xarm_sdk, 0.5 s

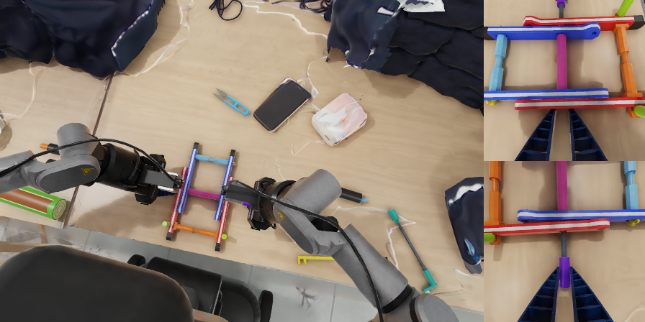R 282 -122 19, -2 36 -93, 100 5 0, 13. L 271 83 14, 3 -58 -81, -100 -5 0, 17. Camera 189 -120 911, 21 6 -98, 26 -97 0
right.set_servo_cartesian([281.6, -121.9, 18.9, -180.0, -21.0, 92.9])
right.set_gripper_position(113)
left.set_servo_cartesian([271.0, 82.5, 14.2, -179.8, -35.8, -87.3])
left.set_gripper_position(142)

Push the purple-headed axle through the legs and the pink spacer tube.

right.set_servo_cartesian([280.0, -110.9, 19.1, -179.8, -21.3, 93.1])
right.set_gripper_position(0)
left.set_servo_cartesian([271.2, 82.4, 14.2, -179.8, -35.8, -87.3])
